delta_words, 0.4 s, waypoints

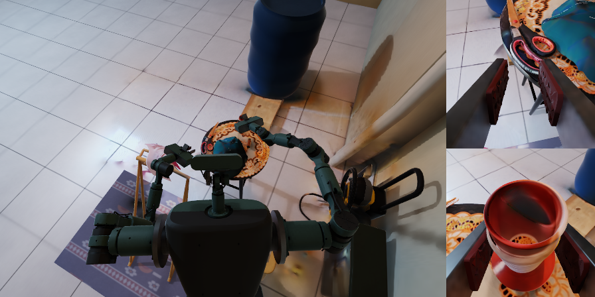R 96 1153 846, -31 61 73, 92 0 39, 36. L -202 1138 630, 48 61 63, 79 0 -61, 21. Camera 1241, -2 87 49, 100 2 0

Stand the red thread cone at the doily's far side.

R left 2 down 8 away 1 tipaway 0 close 11 L right 0 tipaway 0 close 1
